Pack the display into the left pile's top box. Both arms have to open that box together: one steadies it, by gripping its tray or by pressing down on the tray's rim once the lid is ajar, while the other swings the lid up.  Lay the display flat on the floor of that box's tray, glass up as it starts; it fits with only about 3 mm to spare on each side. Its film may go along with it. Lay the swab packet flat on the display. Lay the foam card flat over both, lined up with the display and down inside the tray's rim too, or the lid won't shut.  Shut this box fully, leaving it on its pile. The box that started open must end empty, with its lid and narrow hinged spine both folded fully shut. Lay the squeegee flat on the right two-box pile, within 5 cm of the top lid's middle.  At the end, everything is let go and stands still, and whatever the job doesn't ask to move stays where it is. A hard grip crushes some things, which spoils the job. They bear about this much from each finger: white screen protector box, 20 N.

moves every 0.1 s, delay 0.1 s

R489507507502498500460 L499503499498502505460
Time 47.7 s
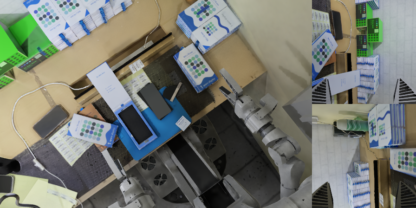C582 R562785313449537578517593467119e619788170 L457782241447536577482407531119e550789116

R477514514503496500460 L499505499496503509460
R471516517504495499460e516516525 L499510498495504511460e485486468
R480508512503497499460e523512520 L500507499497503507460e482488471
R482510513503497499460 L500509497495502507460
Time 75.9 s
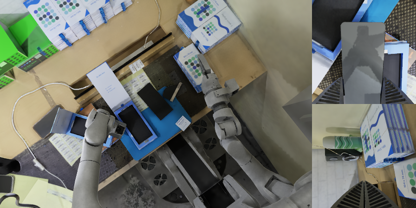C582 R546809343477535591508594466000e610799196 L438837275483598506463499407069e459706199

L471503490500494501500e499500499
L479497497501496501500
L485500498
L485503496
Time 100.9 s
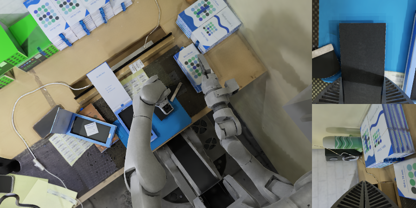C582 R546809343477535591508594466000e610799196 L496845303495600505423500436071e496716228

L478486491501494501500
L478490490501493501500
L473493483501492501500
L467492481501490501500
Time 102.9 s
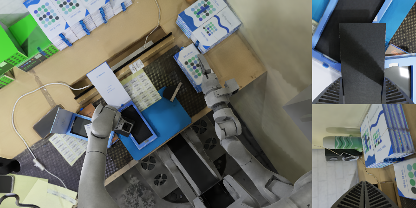C582 R546809343477535591508594466000e610799196 L446837278487599505459499409071e466701206

L478501490500495500500
L478501492500496500500
L474502491500496500500
L473503489500496500500
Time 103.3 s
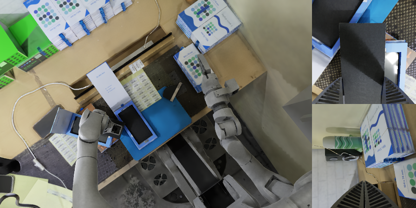C582 R546809343477535591508594466000e610799196 L435837274487599504466499406071e464702204

L481502492
L484503495
L486504496
L487504496
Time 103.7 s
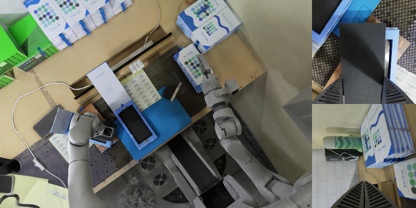C582 R546809343477535591508594466000e610799196 L428838271487599504469499405071e463704203

L490503496
L491502497
L493502498
L494502498
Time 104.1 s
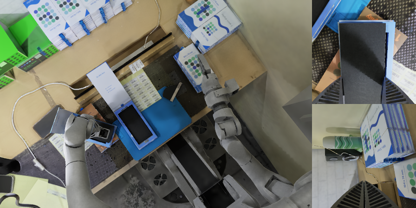C582 R546809343477535591508594466000e610799196 L424839270487599504469499405071e462706203

L494501499
L494501499
L494501499
L497501499
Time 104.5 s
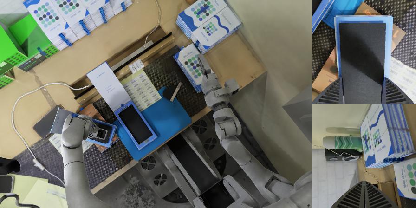C582 R546809343477535591508594466000e610799196 L422840269487599503469499405071e462707203

hold
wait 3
L496501501
L493502502500500499500
L494502502
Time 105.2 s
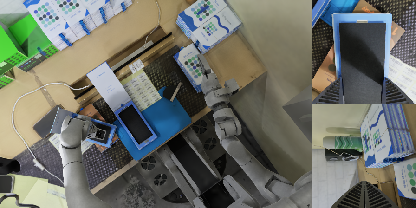C582 R546809343477535591508594466000e610799196 L420840269487599504469499405071e462708204

L499504502
L502505502
L502505502
L502504502
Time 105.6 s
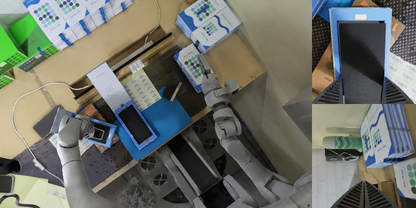C582 R546809343477535591508594466000e610799196 L419842269487599503469499405071e463711205

L504502501
L505501501
L502499501
hold
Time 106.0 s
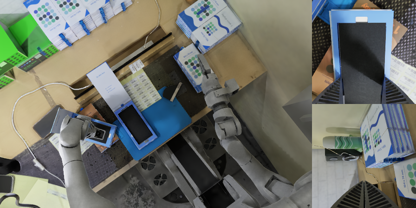C582 R546809343477535591508594466000e610799196 L420843269487599503469499405071e463711205

hold
hold
L500499501500500500515
L500499501500500500515
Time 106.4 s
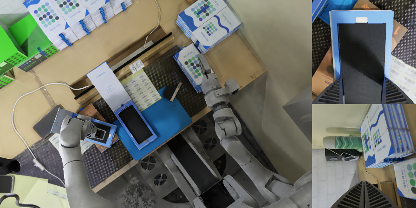C582 R546809343477535591508594466000e610799196 L420843269488599503468499405074e463711205

L500499500500500500510
hold
hold
hold
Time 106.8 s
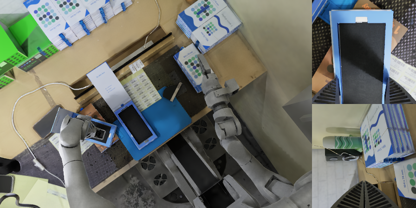C582 R546809343477535591508594466000e610799196 L420843269487599504468499405085e463710205

hold
L502485499
L504469499
L501463501501506502495
L499465501501512504495
L500467502500516504491
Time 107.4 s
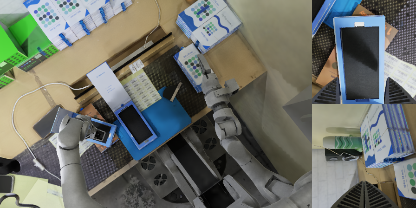C582 R546809343477535591508594466000e610799196 L421832268486599504463498407082e462702201

L500467503500518504491
L499468502500518505491
L500468502501518505491
L500469503501518505491
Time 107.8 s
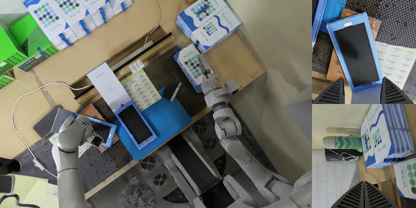C582 R546809343477535591508594466000e610799196 L421820269481598508441495419067e462693197

L499470502500518504495
L498471502500518504500
L497471502500518505500e498486484
L493463505501518505500e500486485
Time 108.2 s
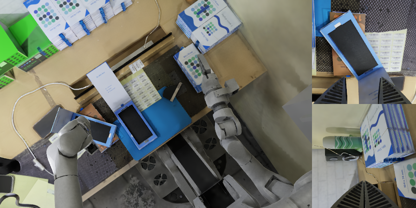C582 R546809343477535591508594466000e610799196 L420809269476596513423490437060e463685192

L488457504500518504500
L483453506500518504500
L481454506500517505500
L489474503500509503500
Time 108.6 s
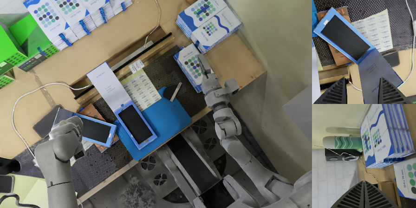C582 R546809343477535591508594466000e610799196 L414792271474595520410484460060e463680188

L498492501
hold
hold
L485498504
L471497508
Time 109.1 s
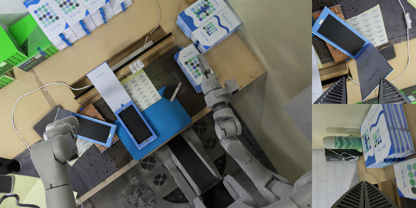C582 R546809343477535591508594466000e610799196 L412787272474594522408483464060e464679187

L478500506
L487510504
L486517505
L489526504e504513517
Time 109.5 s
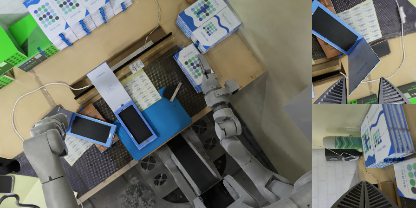C582 R546809343477535591508594466000e610799196 L403788275474594522408483464060e466682194

L494531503e501513513
L512517502501501500495
L527509494500501499495
L530502490500501499493
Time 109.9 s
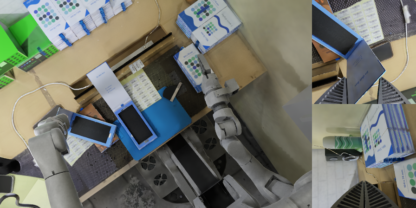C582 R546809343477535591508594466000e610799196 L404798274474594521408482465056e465685195

L529500491501500500495
L529502491501500501504
L528504490501501501506
L527513492501502503500
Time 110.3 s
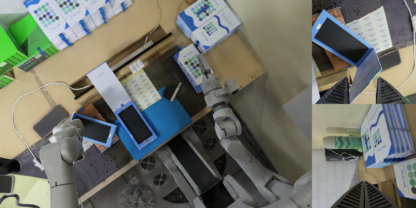C582 R546809343477535591508594466000e610799196 L416799270474594521408482465054e462681185

L525520492501502506500
L522520493501502506500
L523521495501502505500
L524524495501502505500
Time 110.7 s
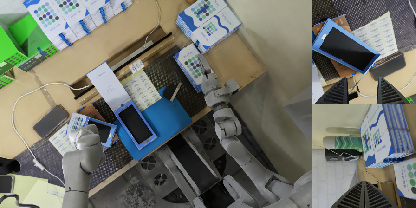C582 R546809343477535591508594466000e610799196 L425806266467591523409475468055e459681180

L523525494500501503500
L521526493500501503500
L521529493500501505500
L517525494499501504500
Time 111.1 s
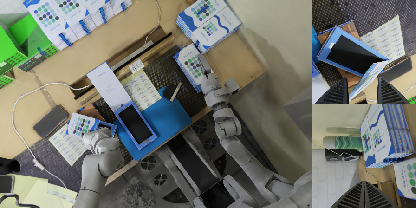C582 R546809343477535591508594466000e610799196 L433816264462589524410470469055e458684181

L517526495499502503500
L516529495499502505500
L514525495499501503500
L512522496499501502500
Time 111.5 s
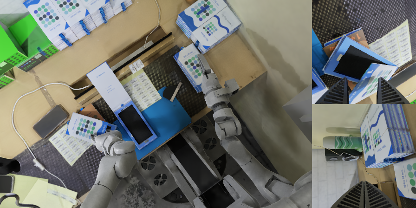C582 R546809343477535591508594466000e610799196 L440826262457587524411464471055e457690186

L509521497500501503500
L509518497
L509515496499500502500
L508511497
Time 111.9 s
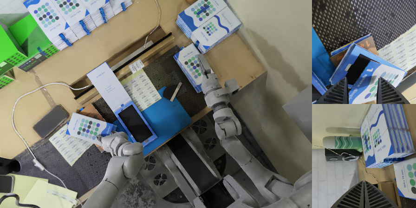C582 R546809343477535591508594466000e610799196 L443833261455586524412461472055e457695190

L509510498
L507508499
L506504499
L506501499
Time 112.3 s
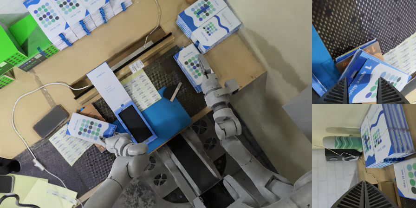C582 R546809343477535591508594466000e610799196 L446837260454586524412460472055e458697193

L505500500
L505501500e505496507
L506501499e506495508
L507499500
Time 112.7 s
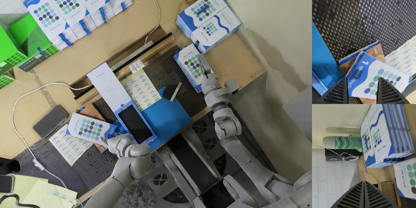C582 R546809343477535591508594466000e610799196 L447837259453585524413460472055e459697194

L504499500
hold
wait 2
L497486504
L494472508
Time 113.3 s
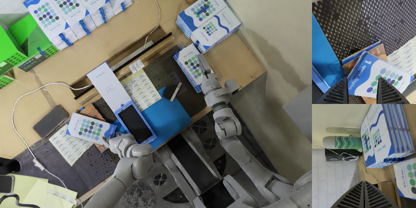C582 R546809343477535591508594466000e610799196 L449836259454585524412460472055e460695194

L494475510
R490504490500497499500 L494483513503499498505
R480508479499493498500 L494486516505498495505
R475509473499491498500 L491485518506497494500
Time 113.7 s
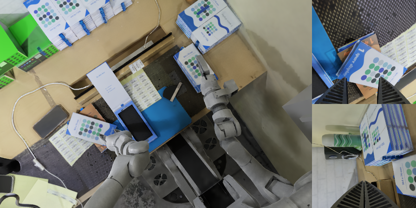C582 R544810341475535590509594466000e611799195 L447828263455586525412463471058e460690191

R484507481499494499500 L493489512504498495500
R484507481499494499500 L493491514505497494500
R478508476498492499500 L492491520507496492500
R474510473498490499500e505496488 L489490523508496491500
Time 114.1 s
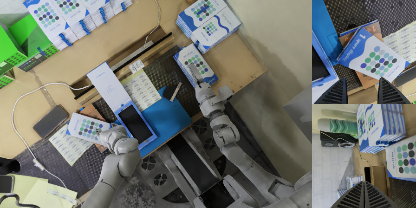C582 R536812332467537587515593466000e615798192 L444824270462587530410473465059e458689187

R483507481499493499500e502496490 L492493514506497494500
R483507481499494499500 L492493514506497495500
R479508476498492499500 L492491521507497493500
R475509472498491499500 L488489524508496491500
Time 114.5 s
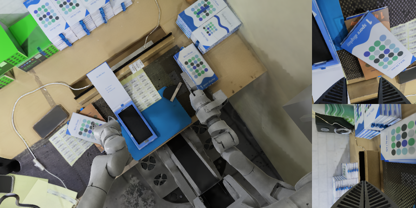C582 R527816324458539582520592466000e616797188 L442821277469588537410485459059e456689183

R483507481499494499500 L492494514505497494500
R483508481499493499500 L493496512505497494500
R478510475498491499500 L494495518507496492500
R475510472498490499500e503498495 L490493520508495491500
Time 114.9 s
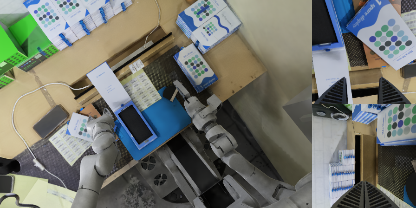C582 R519819315450542576524591466000e619797187 L439818284476587543411498455059e455690180

R483507481499494499500e499498495 L493496513506497494500
R483507480499494499500 L493496512505497494500
R478509476499492499500 L493494516507497492500
R475511472498491499500 L491494517508496491500
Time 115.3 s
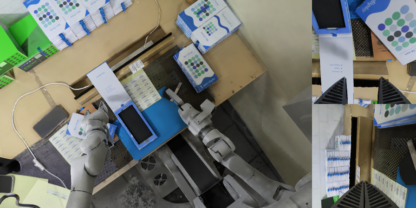C582 R511821306443544570529590467000e620797186 L436815291483585550414512451059e454693179

R483507481499493499500 L494498510505497493500
R482507481499493499500 L494498510505497493500
R478509477498492498500e496500500 L495497514507496492500
R474510472498491498500e495500500 L493497515508495491500
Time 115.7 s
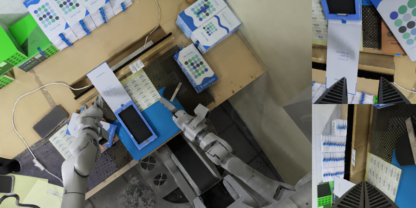C582 R503825298437546563534589469000e621797187 L434813297489581557418525449059e453695178

R482506481499493499500 L494498510505497494500
R482507482499493499500 L493498509505497494500
R478510478498492499500 L495497513507496492500
R474512473498490499500 L493498513508496491500
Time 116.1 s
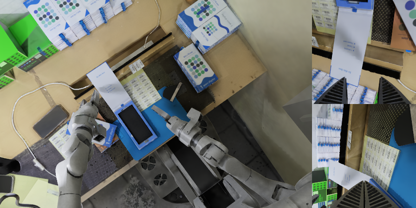C582 R495828289432548555538588471000e620797187 L432811302495577564424538448059e452698178

R484508483499494499500 L494499508505497494500
R494503494e499501504 L496501502502498497500e498506499
R488508491500498500500 L497499508505497494500
R489509492e499502507 L497500506505498495500e498508500
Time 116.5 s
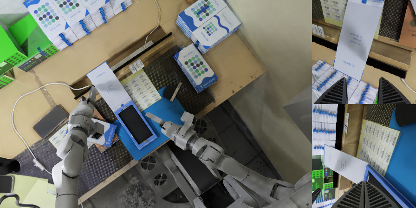C582 R489831283428549549541587473000e619798189 L430810306498572569429548448059e451701178

R485511490500497499500 L494501508506497493500
R490507494e499503509 L495499507505497494500e498509501
R492504495 L496501503503498496500
R496502500e503503508 Le499503500
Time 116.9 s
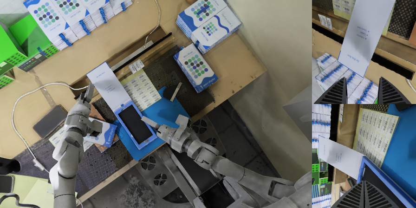C582 R485835279427550547543586474000e618799192 L429810308501567574435557449059e450705178

R498500500e506504512 Le500501500
R491510497 L497499508505497494500
R491511497e498502507 L497499508505497494500e499509502
R496504500e502503511 L497503502e499505501
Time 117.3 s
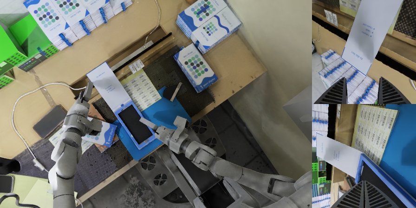C582 R482838277427550546543586474000e619800195 L428809310503564577440563451059e450706178

R491509498 L496499508506497494500
R491510497e497502508 L496498508506498494500e499510503
R495504499e501503511 L497504501e500505502
R492508500 L499502507504498495500
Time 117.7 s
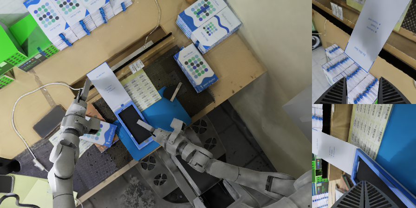C582 R480841276427550546543586473000e618800197 L426809312504559581445569453059e450710179

R493510499e497502508 L500500507504498495500e500508504
R496504499e502502511 L499504501e500504502
R493506500 L498501506503498496500
R494507500e498502508 L498501506503498496500e500507504
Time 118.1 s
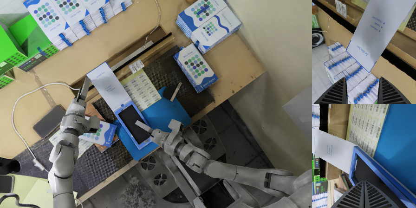C582 R477844275427550547543586474000e618801201 L426809315506556583450573454059e450712181

R493508498 L499504505503499496500
R496506501 L500505509503499497500
R497505500 L501510509
R498503500 L501510509
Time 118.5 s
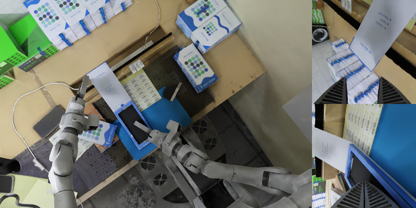C582 R476847275427550547543586474000e617801202 L425810317506552585454577456059e450715183

R498502500 L500507509
L501506507
R499500500 L502505505
R499501500 L502504505
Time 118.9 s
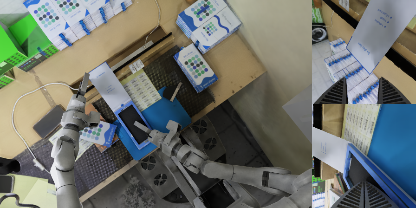C582 R476848275427550547543586474000e617801202 L425813320506552585454577456059e452718187

L502503505
Re502501505 L502502503e501502504
R499500500 L501502502
R500501503 L500503503
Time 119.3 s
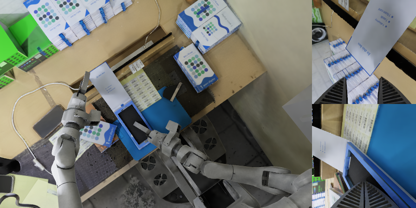C582 R475848274427550547543586474000e617801203 L425814322506552585454577456059e452719189

L501503502
L502502501
hold
hold
